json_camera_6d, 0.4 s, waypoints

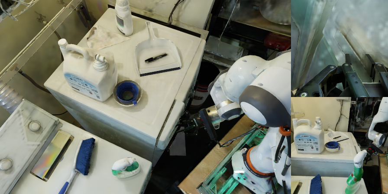R 167 166 979, -86 40 31, -41 -91 4, 30. Camera 969, 0 -46 -89
{"arm": {"position": [0.167, 0.166, 0.979], "rotation": [-0.299, 0.092, -0.950, -0.406, -0.913, 0.039], "gripper": 0.030}}

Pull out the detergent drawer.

{"arm": {"position": [0.239, 0.197, 0.969], "rotation": [-0.305, 0.073, -0.950, -0.430, -0.900, 0.069], "gripper": 0.030}}
